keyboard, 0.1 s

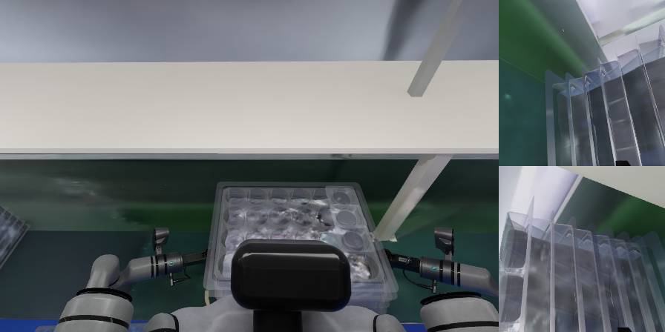R 359 741 322, -76 47 45, 50 87 -7, 0. L -87 746 331, 89 32 32, 37 -93 -8, 0. Camera 838, -1 72 69, 100 1 0

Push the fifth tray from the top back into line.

R> d1 f1 L> a1 f1
